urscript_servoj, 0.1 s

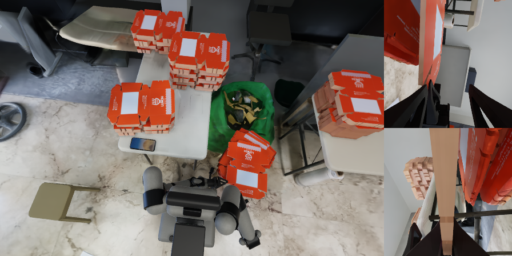R joints 47 48 -11 -77 116 10 -76, 151 -287 -171, 99 13 3, 1 14 -99, 5. L joints 9 12 -59 -69 75 17 -26, 183 -228 -126, 15 -97 -17, 10 -15 98, 52. Camera -35 14 1244, 41 2 -91, 10 -99 2
servoj([0.8216, 0.8300, -0.1846, -1.3513, 2.0198, 0.1662, -1.3311]) # right
rq_move(242) # right
servoj([0.1651, 0.2114, -1.0267, -1.1974, 1.3153, 0.3008, -0.4576]) # left
rq_move(109) # left

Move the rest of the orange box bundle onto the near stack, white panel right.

servoj([0.8345, 0.9066, -0.1709, -1.3745, 2.0297, 0.2181, -1.3546]) # right
rq_move(255) # right
servoj([0.1431, 0.1797, -1.0124, -1.1686, 1.2813, 0.2807, -0.4605]) # left
rq_move(106) # left
